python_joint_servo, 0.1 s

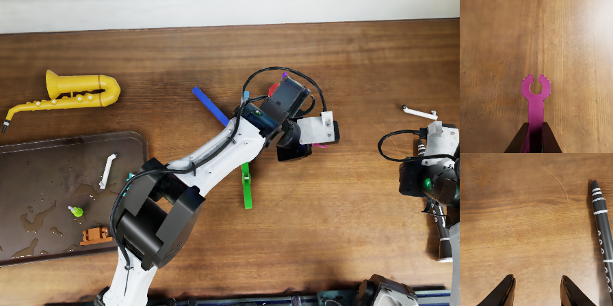R joints -23 59 53 -55 -7 -10, 246 -326 193, 49 -7 -87, -15 -99 0, 32. L joints -43 122 94 -28 23 42, 346 -154 104, 10 -62 -78, -99 -3 -10, 9. Camera 27 35 890, 36 -1 -93, -4 -100 0
right.servo_j([-0.399, 1.036, 0.931, -0.961, -0.122, -0.176])
right.gripper.move(0.032)
left.servo_j([-0.745, 2.130, 1.633, -0.495, 0.404, 0.734])
left.gripper.move(0.009)

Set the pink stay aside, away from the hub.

left.servo_j([-0.762, 2.099, 1.547, -0.531, 0.364, 0.739])
left.gripper.move(0.000)
